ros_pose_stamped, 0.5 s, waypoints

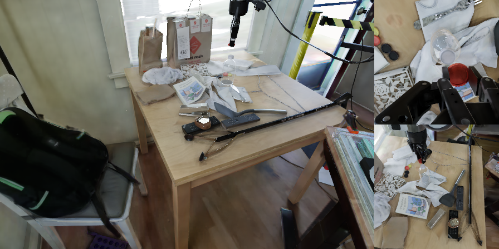R 518 519 261, -2 2 -100, -100 -8 2, 31. Camera -466 484 571, 75 18 -63, 25 -97 2
pose: {position: {x: 0.5178, y: 0.5189, z: 0.2608}, orientation: {x: 0.736, y: -0.677, z: -0.013, w: 0.001}}
gripper: {position: 0.0307}

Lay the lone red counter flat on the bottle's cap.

pose: {position: {x: 0.5235, y: 0.5196, z: 0.2566}, orientation: {x: 0.730, y: -0.683, z: 0.000, w: -0.001}}
gripper: {position: 0.0000}
